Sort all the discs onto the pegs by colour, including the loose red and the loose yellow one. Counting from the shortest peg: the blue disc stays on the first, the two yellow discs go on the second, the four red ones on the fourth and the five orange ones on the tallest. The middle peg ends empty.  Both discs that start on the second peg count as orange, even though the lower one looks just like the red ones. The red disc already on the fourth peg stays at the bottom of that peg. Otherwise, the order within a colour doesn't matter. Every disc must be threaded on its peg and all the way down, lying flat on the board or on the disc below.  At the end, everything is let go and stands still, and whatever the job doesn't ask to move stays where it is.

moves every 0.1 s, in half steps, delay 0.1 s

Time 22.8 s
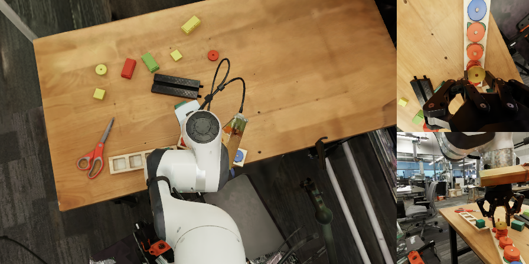C575 R502766311500599514468513406037e507638204

R501504507
R502506505
R501508503496500500490
R500510500493500501490
R500512500487500499490
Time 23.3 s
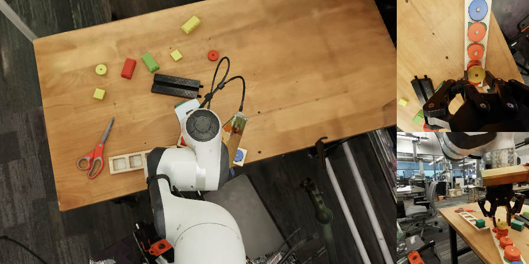C575 R502766312500599514469513406037e507638205

R499514497480500498490
R498516499476500498490
R498512503475500500490
R498506503480500498490
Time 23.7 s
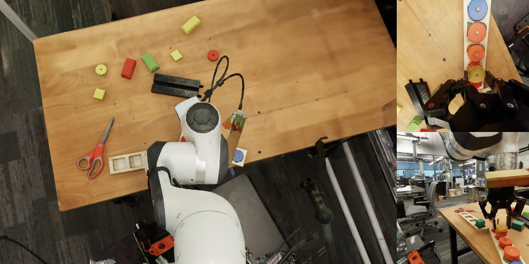C575 R502768312500600506469506405037e506637211

R496504503487500499490
R498504499491500500490
R497504496493500501490
R498504495
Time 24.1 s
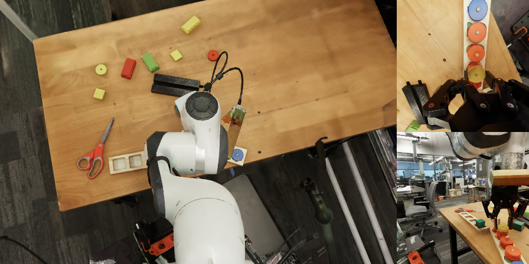C575 R502768313500600502469502405037e506637214

R498504495
R498504495
R498504495
R498502495496500500536
R498500495496500500536
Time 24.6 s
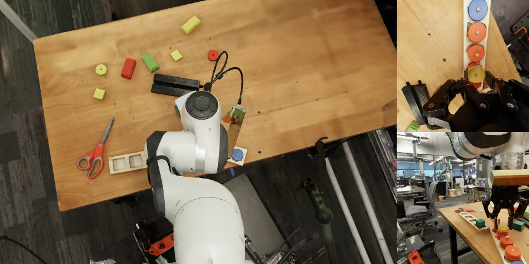C575 R502768313500600502469502405037e506637214

R488490498496500500536
R478478502496500500528
R455482516497502501519
R434492525497502501510
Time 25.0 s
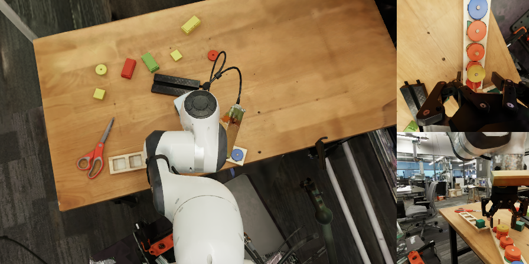C575 R500768313500600501470501404071e506637216

R440516521
R452538517496504500500
R472542509496506503500
R484536505498508503500
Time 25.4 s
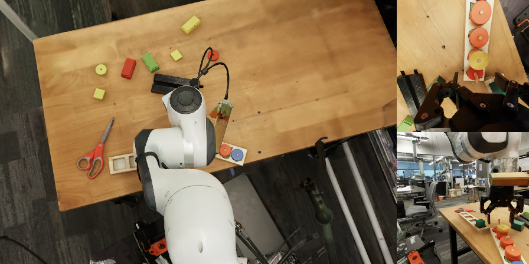C575 R494772316501600500472501404073e505637221

R490526501499508502500
R488518500501508503500
R488506500501508503500
R489500499501508503500
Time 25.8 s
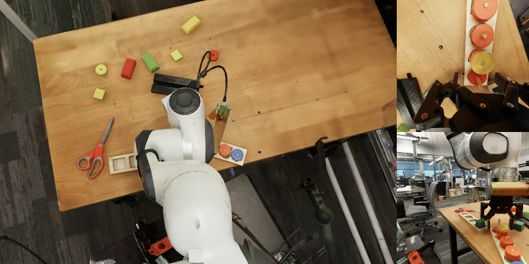C575 R494777316501600500472500404073e504637226

R489494499501508503500
R489492499501508503500
R489492499501508503500
R489492499501506503500
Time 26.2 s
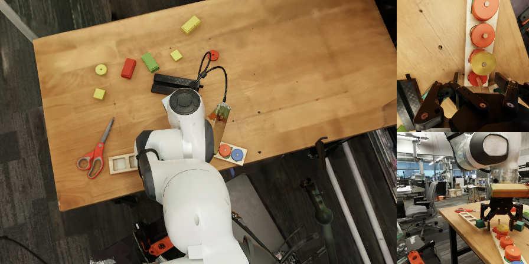C575 R494777316501600500471500404073e504637227

R491492500501506503500
R494492499
R498492499
R502492501
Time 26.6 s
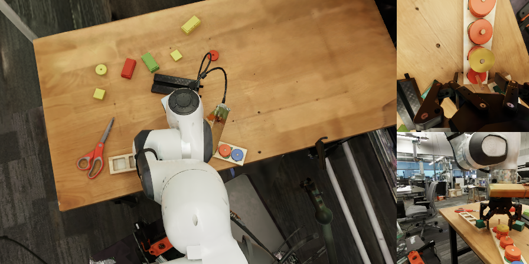C575 R492777316500600500469500405073e504637227

R503494499
R504496497
R502498497
R503500495
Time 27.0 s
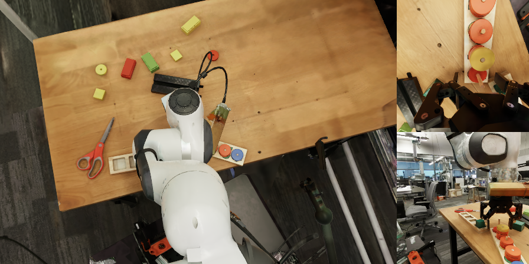C575 R492776316500600500468500405073e504637226

R501500494
R501500494
R501500494
R500500496
R500500496
hold
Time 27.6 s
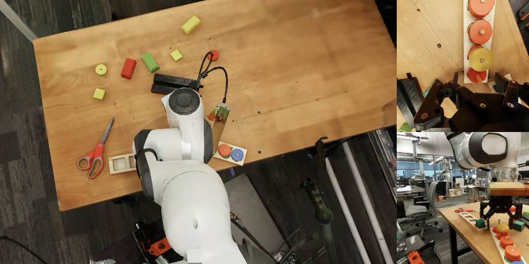C575 R492776316500600500468500405073e504637226

hold
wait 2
R500500500500498500460
R502500501500498500460
R502500501500498500460
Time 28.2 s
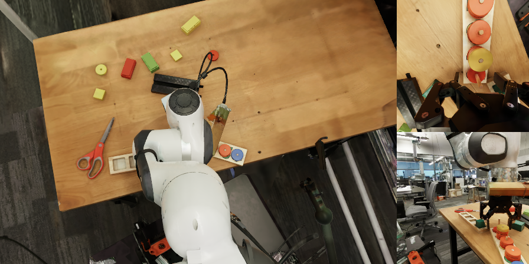C575 R492776315500600500468500405065e504637225

R502500501500498500460
R502500501500498500460
R502500501500498500460
R500502500500500500464
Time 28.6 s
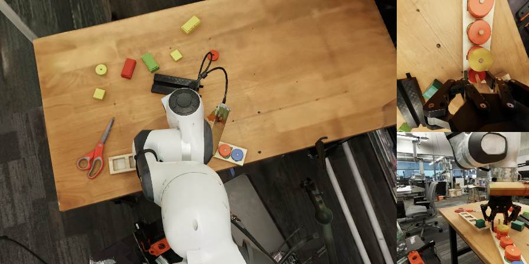C575 R492776316500600500469500405037e504637225

R500502500500500500464
R502502501500500500464
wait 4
R501492503
R501482503
R499462502
R500444504
R500430504
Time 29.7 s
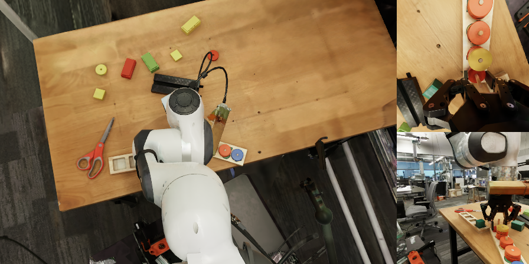C575 R492773315500600499469499405037e504637223

R499424506
R500422504
R500424504
R500440504
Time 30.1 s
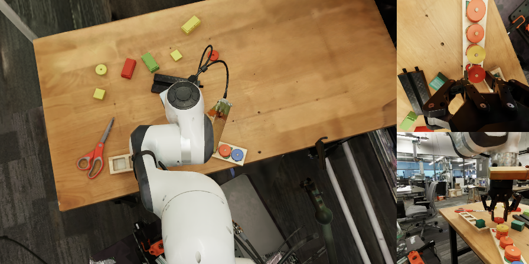C575 R492763315500600500469500405037e505637215

R500454504
R532480492505500498490
R561500481510502499490
R595516466514502499490
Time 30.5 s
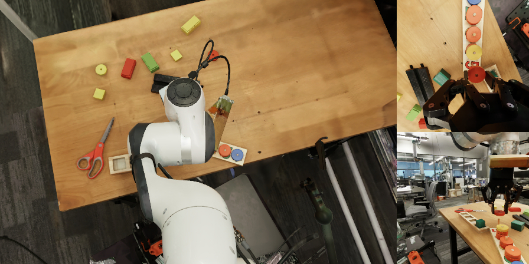C575 R495759315500600501469501405037e506637209

R614524456520500497490
R599520459523500497490
R574512466524498495490
R539508480518498496490
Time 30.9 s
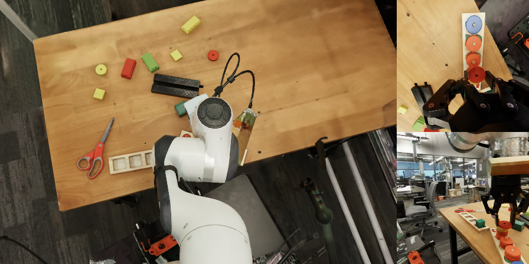C575 R510763309499600508468508406037e507638203

R518506492514498496490
R506514501509498496490
R501522507506498497490
R500522509505498496490
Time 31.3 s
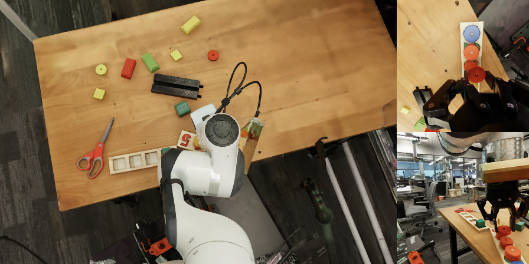C575 R511764307500599512468512406037e507639199

R499522511
R498516512
R499512513
R499508513
